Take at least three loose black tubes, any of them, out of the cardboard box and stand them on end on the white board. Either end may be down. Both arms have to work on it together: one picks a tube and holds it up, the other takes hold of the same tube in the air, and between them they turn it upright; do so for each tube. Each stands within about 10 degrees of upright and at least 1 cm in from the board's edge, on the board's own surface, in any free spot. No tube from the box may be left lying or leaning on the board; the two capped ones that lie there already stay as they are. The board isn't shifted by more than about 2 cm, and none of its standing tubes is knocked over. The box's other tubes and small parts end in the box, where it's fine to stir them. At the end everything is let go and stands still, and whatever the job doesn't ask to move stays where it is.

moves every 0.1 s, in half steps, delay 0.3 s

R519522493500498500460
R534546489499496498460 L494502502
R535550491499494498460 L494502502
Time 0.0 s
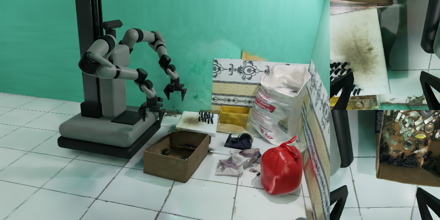C520 R483665649501600500594499466090e415578616 L518662734504600499406504535089e483575804

R534550500502492499469 L496502501
R544552492500492500485
R544554492500494500500e541536506
R542556497500494500500
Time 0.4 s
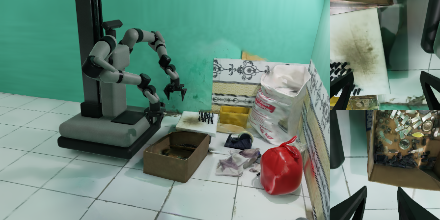C520 R490674645502600497595497468026e420584616 L518662734504600499406504535089e483575804

R544556497499492498500
R542556497501492497500
R541558495501492497500
R546556491499494498500
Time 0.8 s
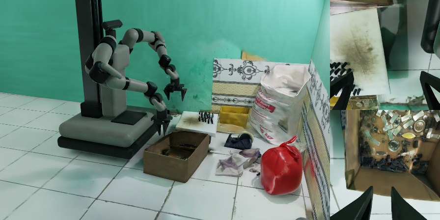C520 R498684642502600496596497471023e427591617 L518662734504600499406504535089e483575804

R543556495499494498500
R542556499502492499500
R544558497502492499500
R541556495499494498500
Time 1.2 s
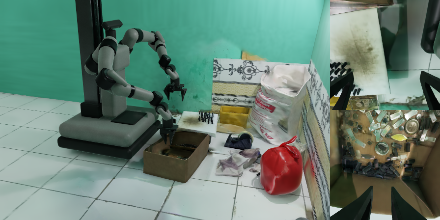C520 R506694639503600494596495474023e433599620 L518662734504600499406504535089e483575804

R538558499499494498500
R535560502502492499500
R532554501502494499500
R523538504
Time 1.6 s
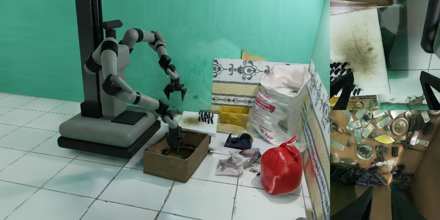C520 R515705636504600493597494478023e439607624 L518662734504600499406504535089e483575804

R514532510
R507532508501496497500
R504532505
R500528506
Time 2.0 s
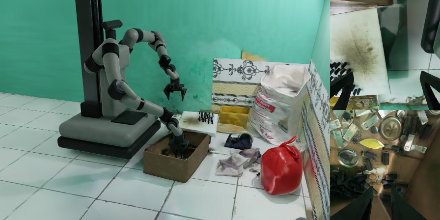C520 R520713635505600493598494480023e444613629 L518662734504600499406504535089e483575804

R505520507
R505516507
R502516506
R500516506
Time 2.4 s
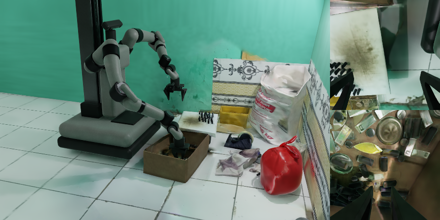C520 R520718634505600492598493481023e445616631 L518662734504600499406504535089e483575804

R502516506
R502516506
R502510506
R500506506
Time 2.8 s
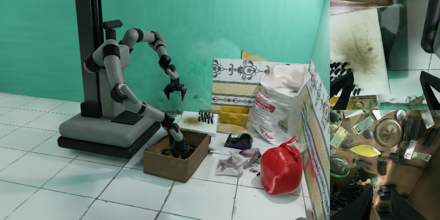C520 R521720634505600493598493481023e446618632 L518662734504600499406504535089e483575804

R500504506
R501504504
R500504504
hold
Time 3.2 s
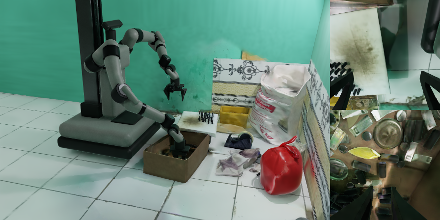C520 R521721635506600493598493481023e446618633 L518662734504600499406504535089e483575804

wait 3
R500504500500498500500
R500508500
R499512498500496500500
R499514498
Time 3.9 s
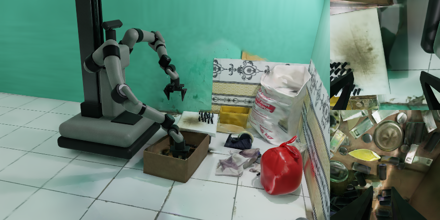C520 R521722635506600493598493482023e446619633 L518662734504600499406504535089e483575804

R499512498
R498508501
R500508500500498500500
R499510498
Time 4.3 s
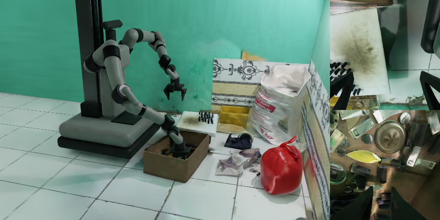C520 R521724635506600493598493484023e447620634 L518662734504600499406504535089e483575804

R499512498500498500500
R500508500
R500508500
R499510498
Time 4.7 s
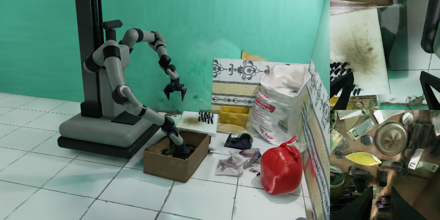C520 R521726635506600493599493485023e447621635 L518662734504600499406504535089e483575804

R499510498
R498510501
R500510500
R500508500
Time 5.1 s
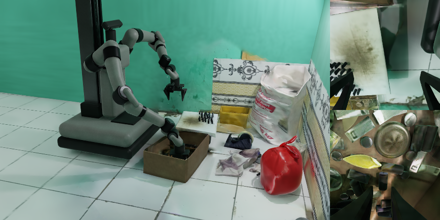C520 R520728635506600493599493485023e447622636 L518662734504600499406504535089e483575804

R499508498
R500506500
R500500500
R500500500
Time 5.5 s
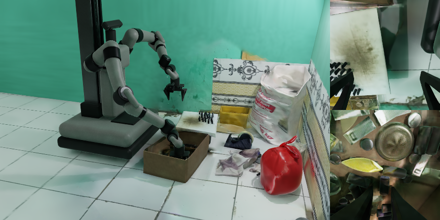C520 R521729635506600493599493485024e448623636 L518662734504600499406504535089e483575804

hold
hold
R500500500500500500484 L503502486492514496460
R500502500500500500484 L509506473487528494460
R500500500500500500493 L512508468485534493460
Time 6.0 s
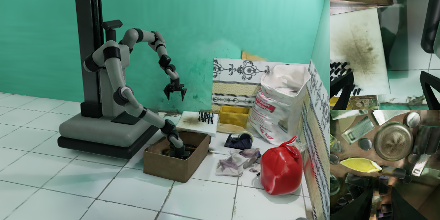C520 R521729635506600493599493485020e448623637 L518662734504600499407505536083e483575804

L512510470485534493466
R497500499 L513510472485532493482e497488497
R497496499 L515508471484532491494e500488494
R497478499 L518502468484534491500
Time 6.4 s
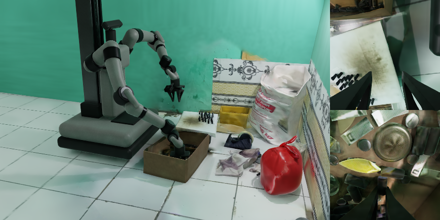C520 R521729635507600493599492485009e448623637 L519664727506599486418513556024e482574805

R502458499 L514500458481536490500
R501444508510504498500 L515504460483534489500
R505436509519506495500 L508510465485534493500
R501442521522506496500 L507508461483536494500
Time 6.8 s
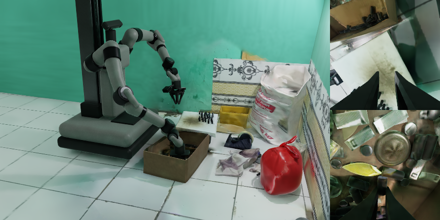C520 R521725638507600497599493486009e446621634 L522665722508596474434525571021e482574805

R500452534525506497500 L511506460483536494500
R504454545526506495500 L509508460483534494500
R505454547524506495500 L506508459483534494500
R500458547525506497500 L505510462483536494500
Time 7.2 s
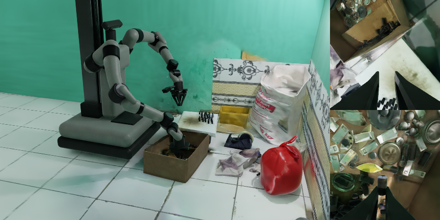C520 R522715645510599513598493480009e442617629 L524666715504592462455536582021e484578803

R500458547526506497500 L507508461482536492500
R500460545524506495500 L506508459483534494500
R499462549524506495500 L504508458483534494500
R500460551526506495500 L505510457483536494500
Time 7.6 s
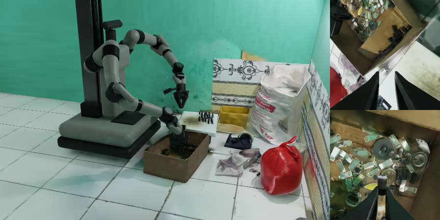C520 R522706656513594530597494476009e439615626 L526668709498587451478547585021e488584800

R501460549526506497500 L502510459483536494500
R500460547526506497500 L502512459483534494500
R502460551526506495500 L497512458483536494500
R500460551524506495500 L496516461483534496500
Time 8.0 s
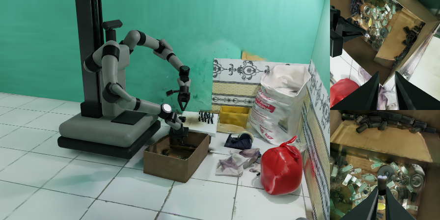C520 R523699666517587546596496471009e436616625 L528669702490582443502557582021e493591795

R499466543522504496500 L493514464484530497500
R500474530516504496500 L491512471489522498500
R501482519510504498500 L490516474493512498500
R500484517508502499500 L490518474496506500500
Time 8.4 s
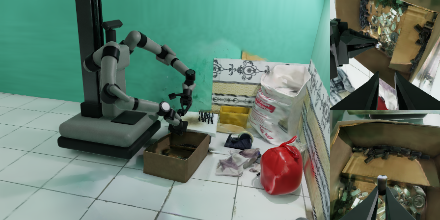C520 R523692676521578559595498468009e434617624 L529672696481576438521564574021e497598789

R500484513508502499500 L489518476
R502486510508502499500 L490514480498504501500
R501490508 L496512482
R500490506504502499500 L497510486
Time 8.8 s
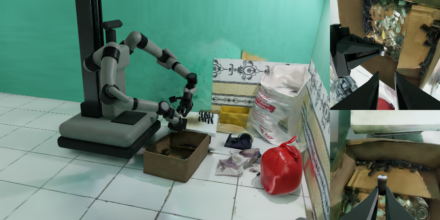C520 R523689680522574563594500466009e433617624 L527675693478575438524566571021e498603785

R501490508 L493508488
R500492506504502499500 L493508488498502501500
R500492506 L495510487
R500492504504502499500 L498508488
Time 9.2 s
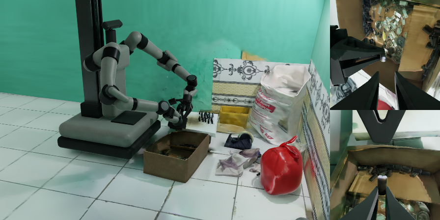C520 R523688681523573565594500466009e432618624 L527677691478575438525566571021e498605784

R501492502 L498504490
R499496498 L500500494
R500496500 L500498494
R500496500 L500498494
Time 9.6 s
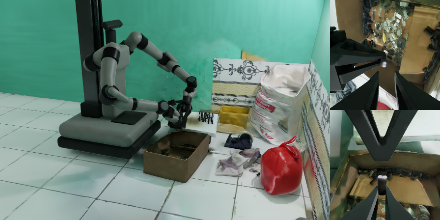C520 R523688682524571566594500465009e432618624 L526678690477575438525566571021e498606783

R500494500 L500500494
R501496497
hold
hold
hold
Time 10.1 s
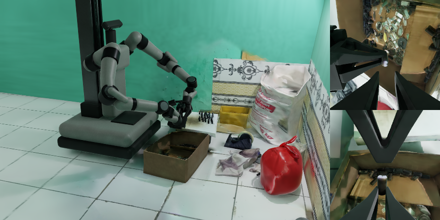C520 R523687682525571566594500465009e432618624 L526678689477575438525566570021e498606782

hold
L497508491500502500500
L493516481
L488520474
L487520477
L493518486
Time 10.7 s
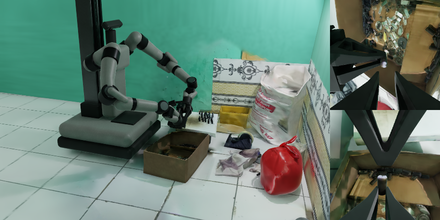C520 R523687682525571566594500465009e432618624 L526680687477575438526566570021e498608780

L497514491
L499508496499498498487
L499504498499500498487
L500502500500500500494
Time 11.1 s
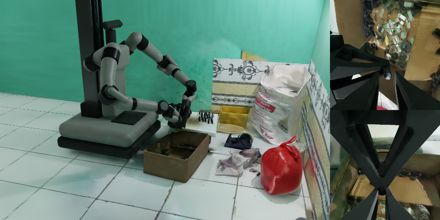C520 R523687682525571566594500465009e432618624 L524683684476575438526567570017e499610778

hold
hold
hold
R500500500500498500516
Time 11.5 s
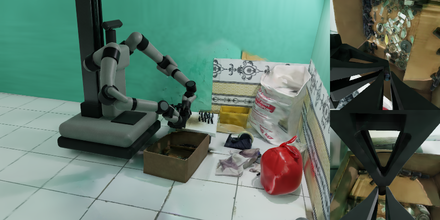C520 R523687682525571566594500465009e432618624 L525683684477574437526567570009e498611778

R500500500500498500516
R501498502500500500510
hold
R491496471494498502494 L504484518
R481490443488494502494 L511468534504500499500
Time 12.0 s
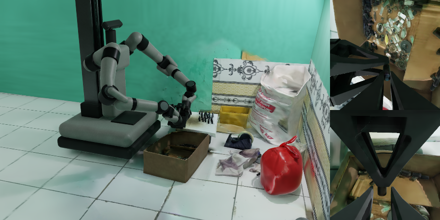C520 R523687683525571566594500465024e431617623 L525683684477574437526567570009e498610779

R481488437488494502500 L514466537
R488502440481492501500 L522482554514500493500
R488524440474488503500 L516494567524500491500
R490528446475488503500 L513496563524500491500
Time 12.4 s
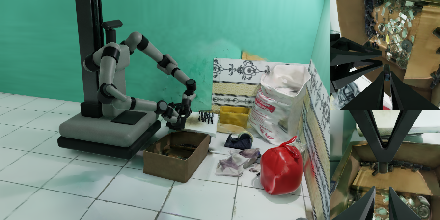C520 R520686674522575563594500467017e430615622 L526679687478575437526566570009e498607781

R488536445476488505500 L521496563522500490500
R488540445472486506500 L519504568526500490500
R492536450476488505500 L515506563525500493500
R494532455478488504500 L514502561522500492500
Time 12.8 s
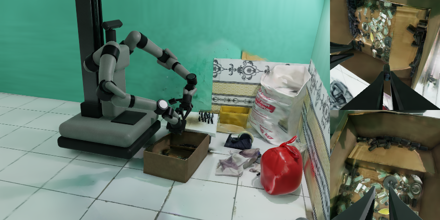C520 R518692661515586549597496476017e431611621 L530679700484586452531551580009e498599785

R493538453474484505500 L516504565524500489500
R492536456476486505500 L515504563522498492500
R494534455478488504500 L519504563524498491500
R494538451474486505500 L521504567526500488500
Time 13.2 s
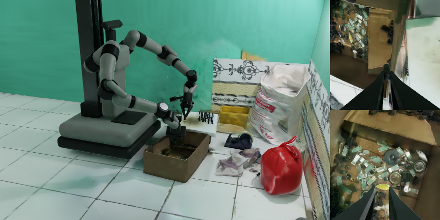C520 R516700649509594533599496484017e433610621 L532681712489594467533535587009e497594788

R494534455476488505500 L518502559522500490500
R494536460478486504500 L517506562522498490500
R495538459476486505500 L517508564524498489500
R494538462478488504500 L516510560524500489500
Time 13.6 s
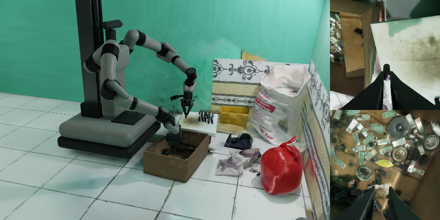C520 R515707640504598519600497491017e435611623 L534682722494598480534521591009e496591790

R496522484488492502500 L514504537514500493500
R500522496494496502500 L512510521507498495500
R499528498494496502500 L509518518507498495500
R499530498494496502500 L508522516507498497500
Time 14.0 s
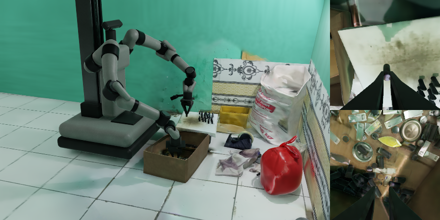C520 R514713632501600506600499499017e438613625 L536684731498600493536507593009e496589791

R499526503496496501500 L502522516
R498522505 L501518515504500499500
R500518504497496499500 L500514506
R501516502 L500512504502500499500
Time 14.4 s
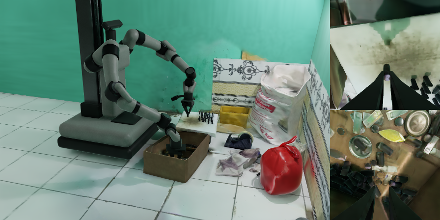C520 R514717630499600502600501500017e440614626 L538687734500600497534503594009e496589791

R500516504 L500514504
R500516504498498501500 L502512506504500499500
R501514502 L502514506
R501510504 L501510504
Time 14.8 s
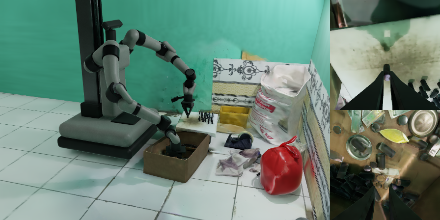C520 R513720630500600500600500502017e441616628 L538689736501600498535501594009e496591790

R501506504 L501506504
R503504503 L501502504
R503502503 L503502503
R501502504 L501502504
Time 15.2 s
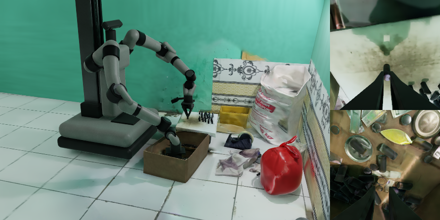C520 R513722630499600500600501502017e441617628 L538690736501600499535501594009e496591790

R500502504 L503502503
hold
hold
hold
hold
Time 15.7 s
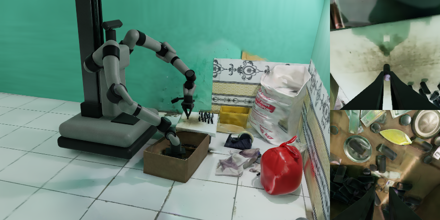C520 R513722630499600500600501502017e441617629 L538690736501600499535500594009e496591790

R502504499500498500500
R502510499498496501500 L500502500
R501514502500496500500 L500504500
R500512500500496500500 L498504501
R501510497500496500500 L497504499
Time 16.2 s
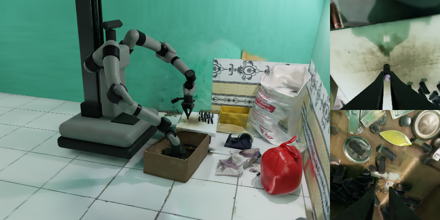C520 R514723630500600499600501505017e442618629 L538690736502600499535500594009e496591790

R501510497 L499504498
R502510499 L499504498
R500512500500498500500 L499504498
R501510497
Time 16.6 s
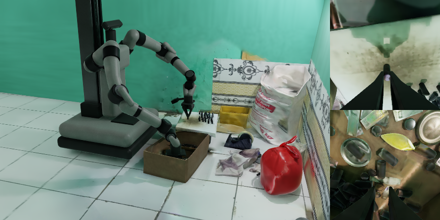C520 R514725630500600499600500507018e443619631 L538691736502600500535500594009e496592790

R501510497 L499504498
R499510498 L499504498
R499508498 L499504498
R496506500 L500504496
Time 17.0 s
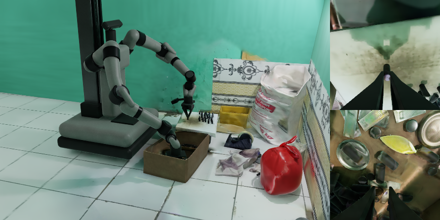C520 R514727630500600499600500508018e443620632 L538692737502600500535499594009e496592790

R492504501 L500504496
R492504501 L500504496
R495502504 L501502497
R496504508 L501504497
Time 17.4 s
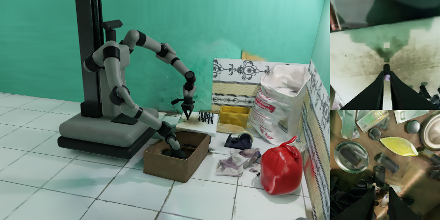C520 R514728631500600499600500508018e444621632 L538693737501600500535499594009e496593790

R497504510 L501504497
R497504510 L501504497
R496502512 L500504496
R493504511 L499504496
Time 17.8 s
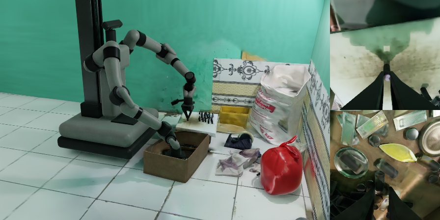C520 R514729632500600499600500508018e444621632 L538694737501600500535499594009e496593789

R494504507 L499506496
R494502500 L501508497
R493502498 L501506497
R500500500 L500500500
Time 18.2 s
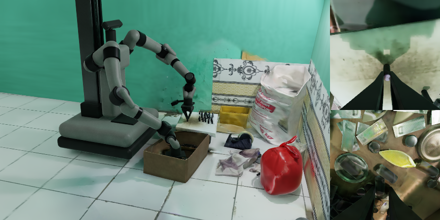C520 R514729634501600499600500509018e443622632 L538695737501600500535499594009e496594789

hold
hold
hold
hold
